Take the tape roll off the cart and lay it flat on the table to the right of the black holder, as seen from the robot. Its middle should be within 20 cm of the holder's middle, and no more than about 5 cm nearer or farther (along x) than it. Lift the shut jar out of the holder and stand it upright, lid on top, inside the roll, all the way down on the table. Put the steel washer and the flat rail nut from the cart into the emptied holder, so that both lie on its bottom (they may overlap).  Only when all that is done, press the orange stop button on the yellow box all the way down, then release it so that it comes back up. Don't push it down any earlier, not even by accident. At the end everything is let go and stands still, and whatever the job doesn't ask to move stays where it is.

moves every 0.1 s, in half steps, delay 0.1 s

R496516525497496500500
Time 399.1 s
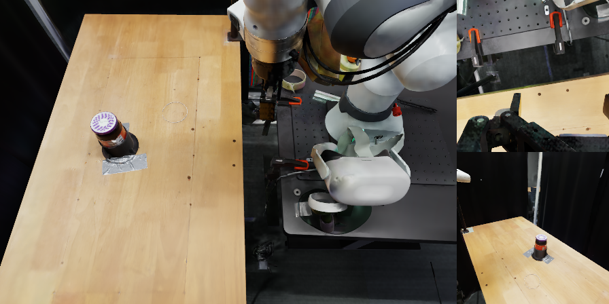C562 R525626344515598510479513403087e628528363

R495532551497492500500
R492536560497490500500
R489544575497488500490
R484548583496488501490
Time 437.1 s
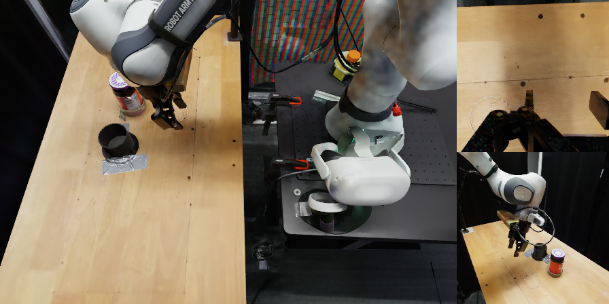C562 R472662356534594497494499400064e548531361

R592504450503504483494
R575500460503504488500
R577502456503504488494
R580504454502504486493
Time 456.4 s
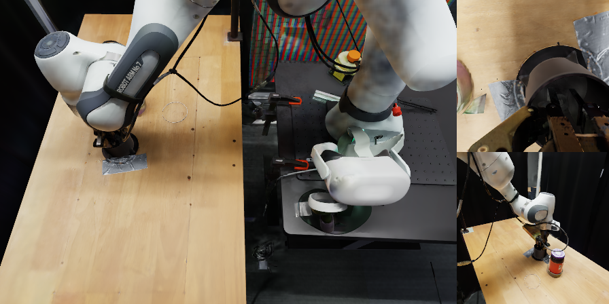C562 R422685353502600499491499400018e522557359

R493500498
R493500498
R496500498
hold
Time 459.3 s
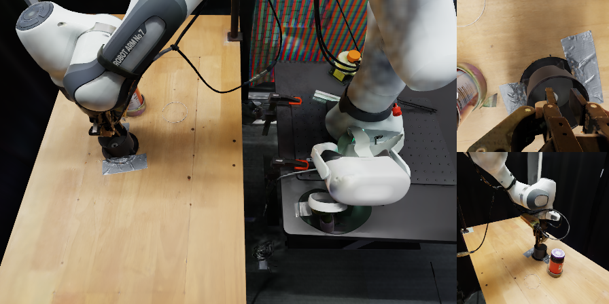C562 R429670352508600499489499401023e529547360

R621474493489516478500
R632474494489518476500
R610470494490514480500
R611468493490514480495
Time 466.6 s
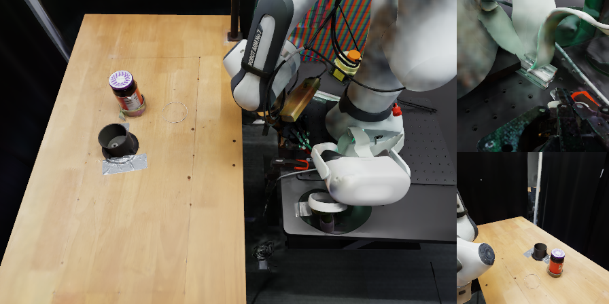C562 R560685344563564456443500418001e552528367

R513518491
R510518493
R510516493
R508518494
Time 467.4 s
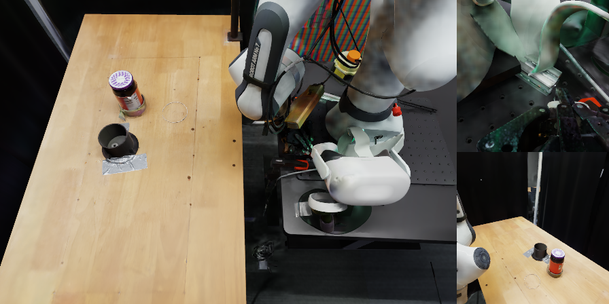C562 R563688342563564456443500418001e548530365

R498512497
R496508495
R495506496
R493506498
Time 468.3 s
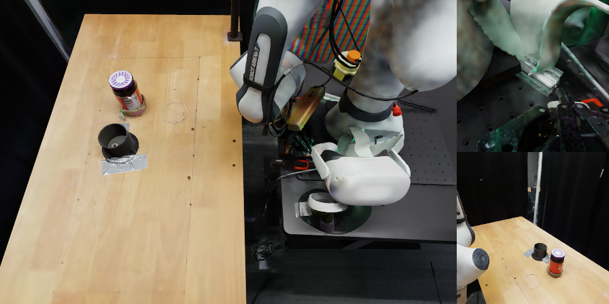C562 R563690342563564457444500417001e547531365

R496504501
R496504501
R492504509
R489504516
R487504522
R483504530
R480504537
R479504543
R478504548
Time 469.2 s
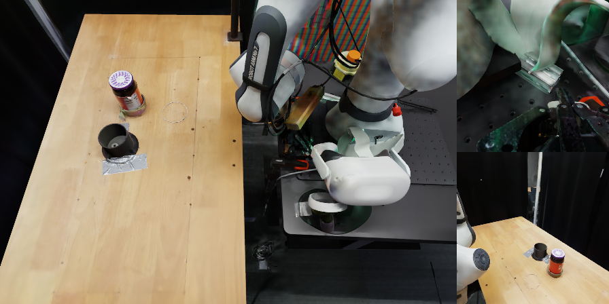C562 R562690343563564456443500418001e547531365

R481504549
R483504547
R485504543
R487504539
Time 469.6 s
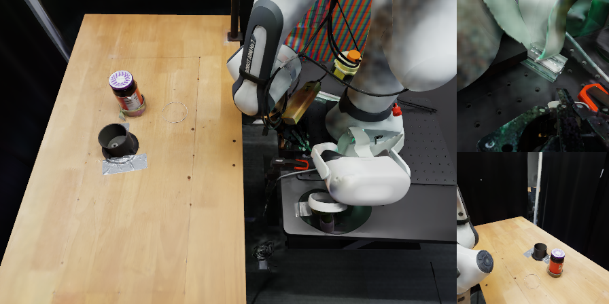C562 R560690346562565456443499418001e547531367

R488504538
R490504540
R491504539
R493504535
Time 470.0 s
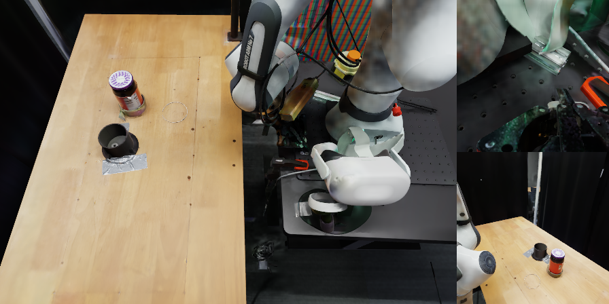C562 R559690349562565456443499418001e547531368

R497504530
R499504526
R499504523
R499504523
R499504523
R499504523
R499504523
R499504523
R499504523
R499492513
R500480500
R500480500
R500480500
R500486500
R499490498
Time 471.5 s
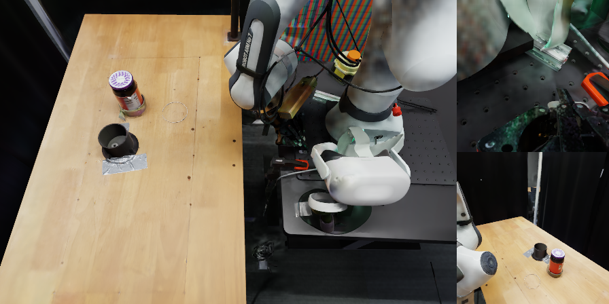C562 R558690350562565456443499418001e547531368

R500490497
R502490499
R504490499
R504490499
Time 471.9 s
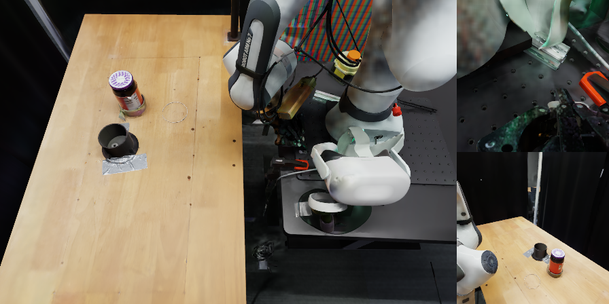C562 R557690349562566456443498418001e547531368

R504490499
R504490499
R504490499
R503492500
R501492502
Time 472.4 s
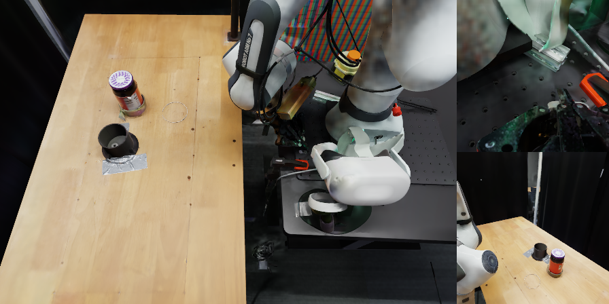C562 R558689349563565457443500418001e547531368

R500494500
hold
hold
hold
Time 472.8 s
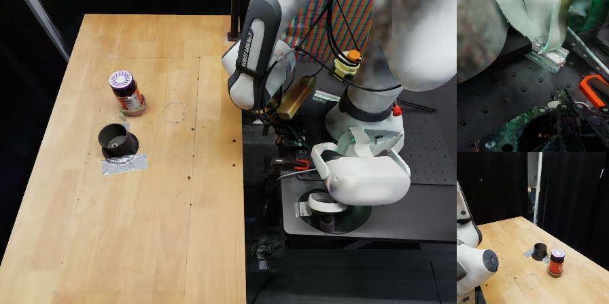C562 R558688349563564457443500417001e548531368

hold
hold
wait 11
R500502500500500500532
R500502500500500500532
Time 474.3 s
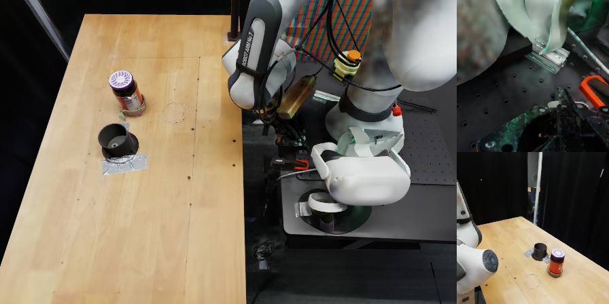C562 R558688349563564457443500418002e548531368

R500502500500500500529
R500502500500500500519
R500502500500500500510
hold
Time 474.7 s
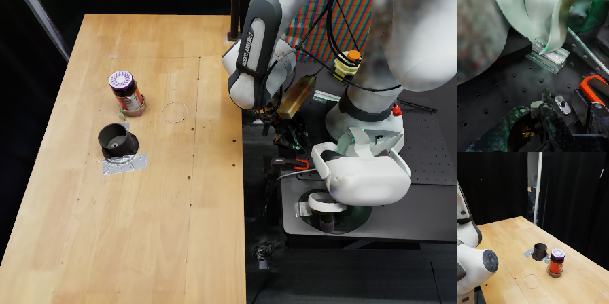C562 R558688349563564457443500418031e548531368

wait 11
R500502500501490502500
R502504499502480506500
R502504496504468509500
R501506494507462512500
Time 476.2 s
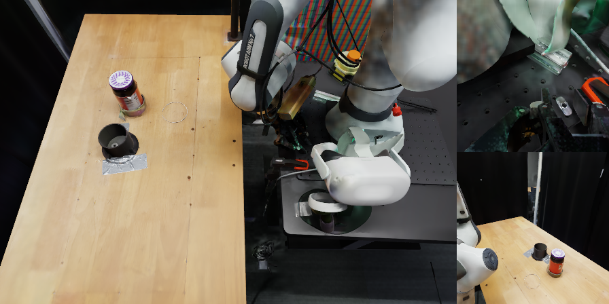C562 R559688349565565460447500415032e548531367

R498504494507462512500
R496500495507468512500
R496500498506480511500
R496500501504488509500
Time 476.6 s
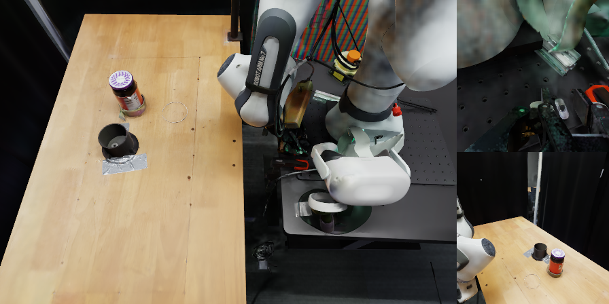C562 R559690348568568473464500407032e548530363

R497502502505496506500
R496506505504498505500
R497504502
R497502502
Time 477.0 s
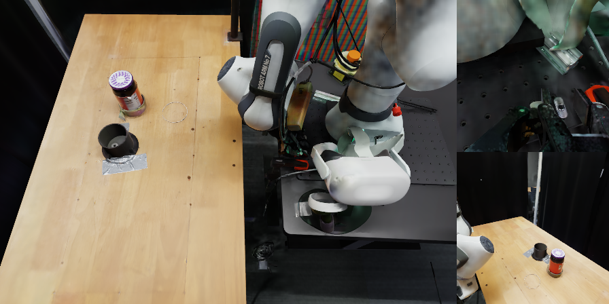C562 R559690348568569476467499406032e549530362

hold
hold
hold
hold
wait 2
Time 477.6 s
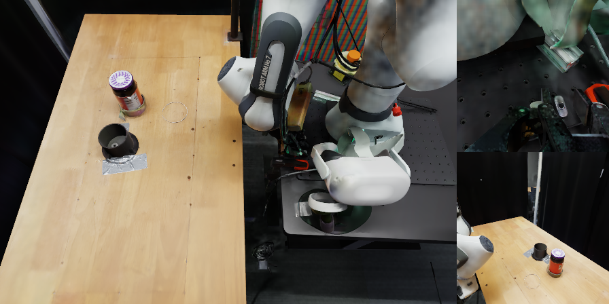C562 R559691348567570476467500406032e549530362

hold
hold
hold
hold
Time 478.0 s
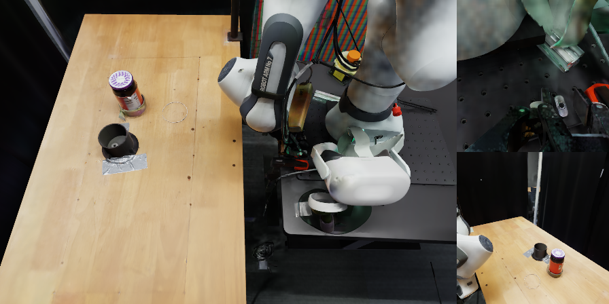C562 R559691348567571477467500405032e549530362

hold
hold
hold
hold
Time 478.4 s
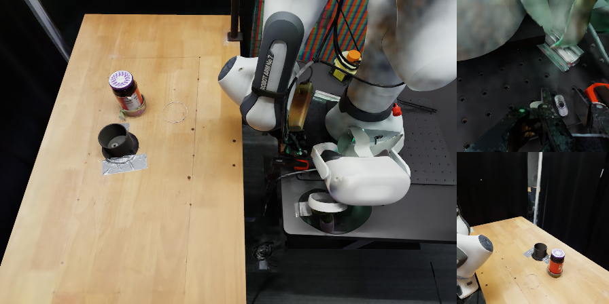C562 R559691348567571477467500406032e550530363

hold
R500500500500500500468
R500500500500500500468
R500500500500500500471
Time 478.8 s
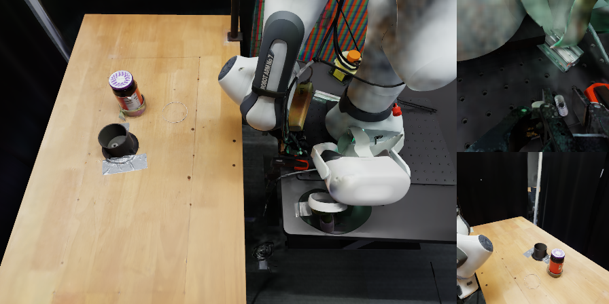C562 R559690348567571477467500406024e550530363

R500500500500500500481
R500500500500500500489
R500500500500500500489
R500500500500500500489
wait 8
R486480505
R473460510
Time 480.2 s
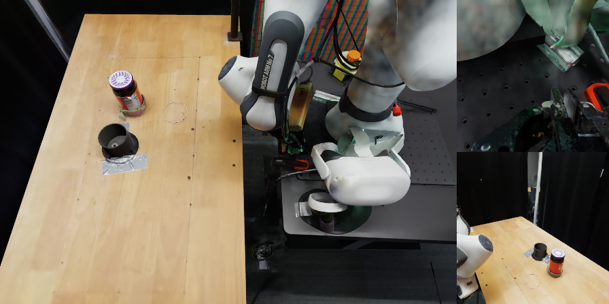C562 R559690349567571477467500406011e550529363

R440432519
R412410525
R395414523498502501490
R393426519498500504490
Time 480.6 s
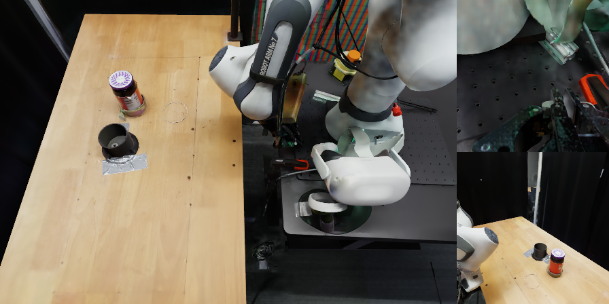C562 R551683351566572478468501405011e556526365

R401442513499498506490
R426460507
R427472502500496503490
R419480498502494506490
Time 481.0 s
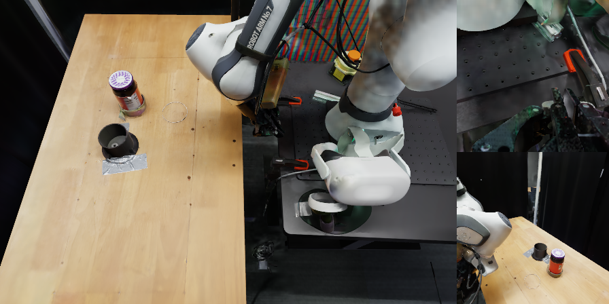C562 R537675354562575479468499405011e562524366

R406484497502494509490
R421486494502494506490
R418490490502492506490
R415492488503492508490
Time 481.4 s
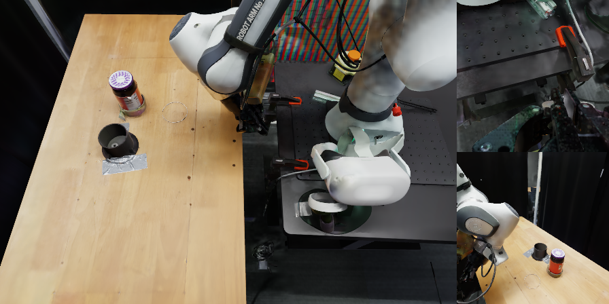C562 R525672355556580481470498405011e562524366

R405494486503490510490
R419498485502492506490
R415502486503492508490
R409504488504490509490
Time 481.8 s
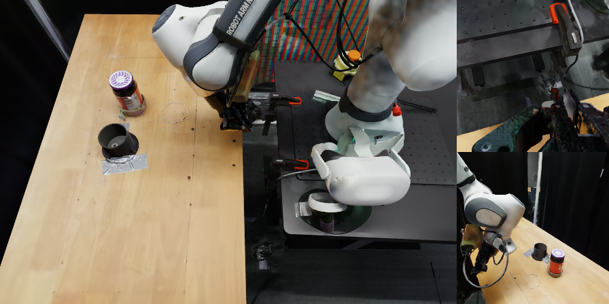C562 R514670354551584483473497404011e561524366

R399506487504490512490
R412508485504492509490
R409510485503492510490
R404510484504490512490
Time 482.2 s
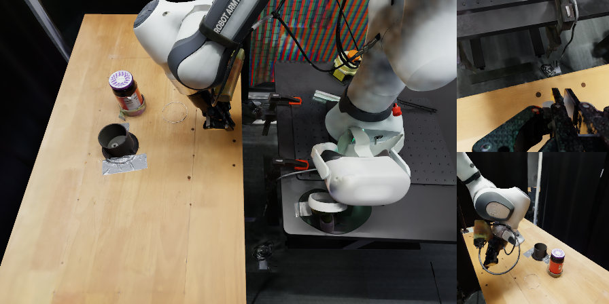C562 R502668354545588487476497403011e558525365

R394508484505490514490
R411510484503490510490
R408510483503492510490
R404512484504490512490
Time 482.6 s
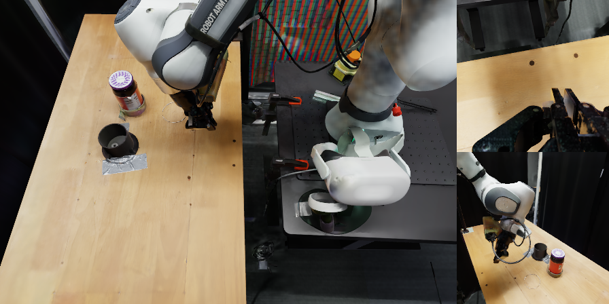C562 R490667354539592490480497402011e555527364

R392510485505490514490
R408512483503492510490
R407512482503492510490
R403512482504490512490
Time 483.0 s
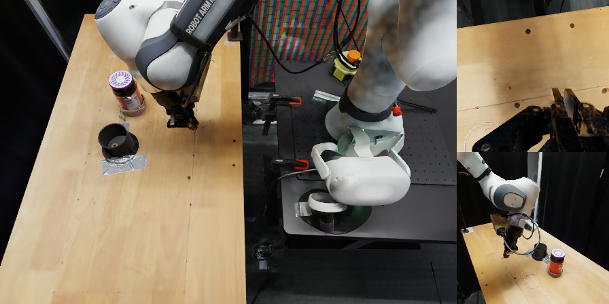C562 R478665354532594492483498402011e551529364

R393512482505490514490
R409512480504490512490
R406514480504490512490
R401514481504490512490
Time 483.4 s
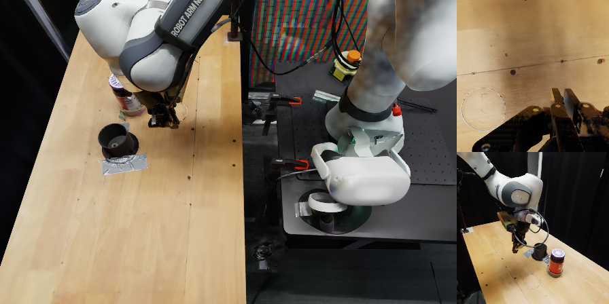C562 R465664353525597495486498401010e547531363

R391514481503490515490
R407516482504490512490
R405520483503492508490
R401522483502492506490
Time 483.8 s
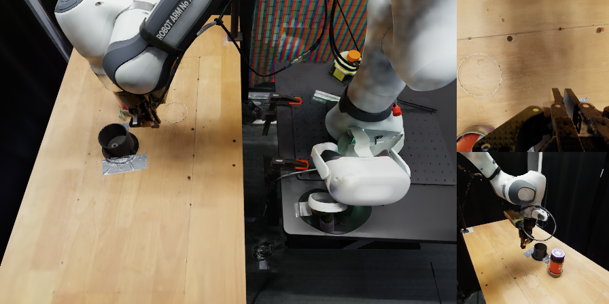C562 R453663353517598497489499401010e543534362

R389524485502492506490
R405526486502492503490
R406534490503492500490
R404540494502494496490
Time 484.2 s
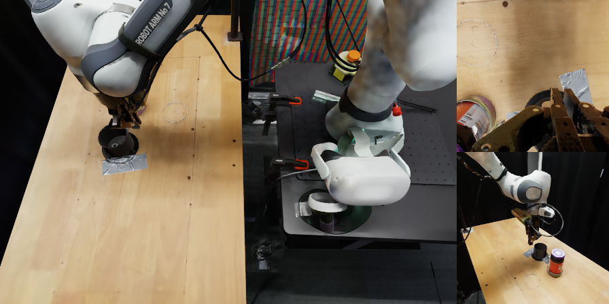C562 R441663352512599498490499401010e537539361

R398542496501494494490
R415564496500494493490
R438580493500494493490
R462586488500492493490
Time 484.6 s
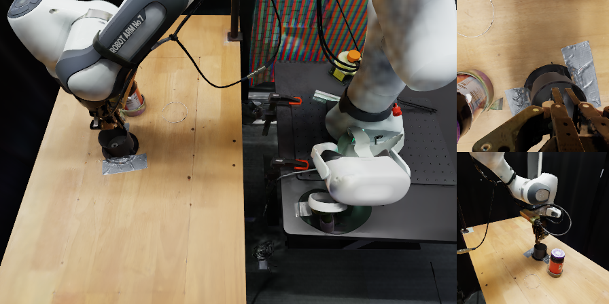C562 R429666353511599499489500401010e530546361

R478582484498492494490
R485568483499492496490
R487556482499492498490
R487548482497492500490
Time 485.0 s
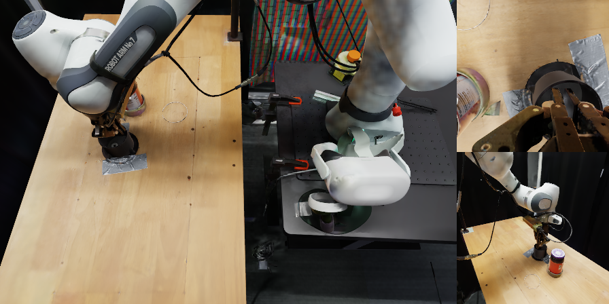C562 R428675354514599500490501401010e524553360

R490542483497492500490e478530501
R491542482497492500490
R493542483497494500490
R493542483499494498490
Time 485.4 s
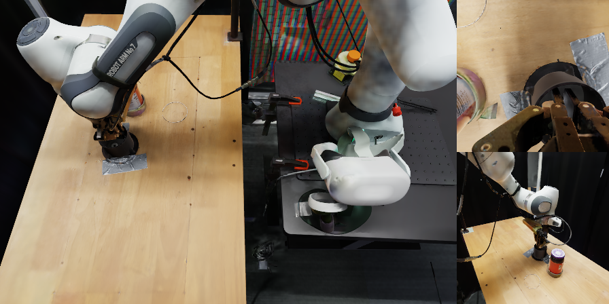C562 R427678354513599499490501400010e523554361

R494544485499494498490
R493538483499494498490
R493532483499494498490
R492528486
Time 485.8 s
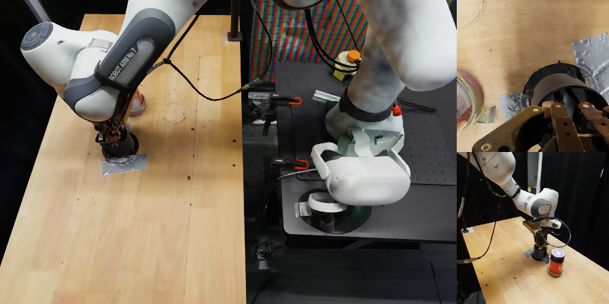C562 R428681354514599499490501400010e522555361

R492526486
R492524486
R492524486
R491522487
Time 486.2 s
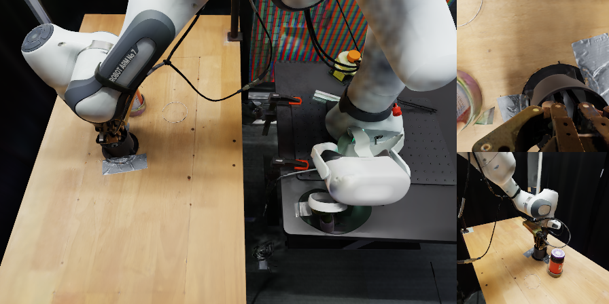C562 R428682353514599499491501400010e522556361

R490516490
R494508495
R496502498
R499496498
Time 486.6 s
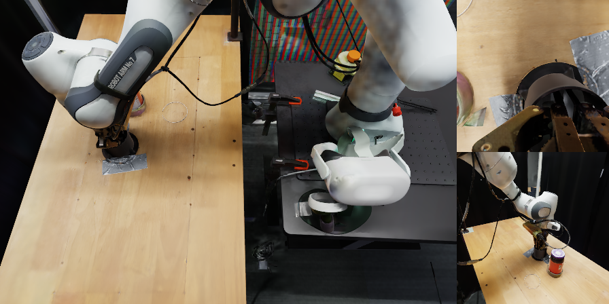C562 R426685352514599499493500400010e521558360

R502494499
R504494499
R506496501
R507496500
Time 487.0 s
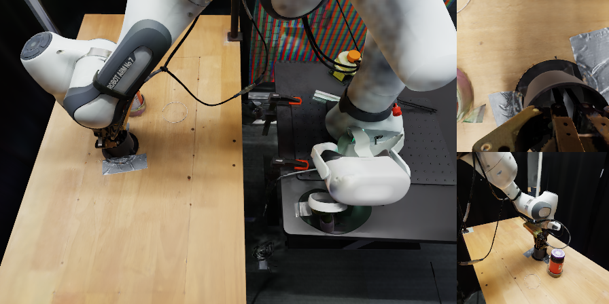C562 R426684352514599499493500400010e520559360

R507496500
R507496500
R507496500
R507496500
R507496500
R506496501
R506498501
R506498501
R506498501
R506498501
R504500502
hold
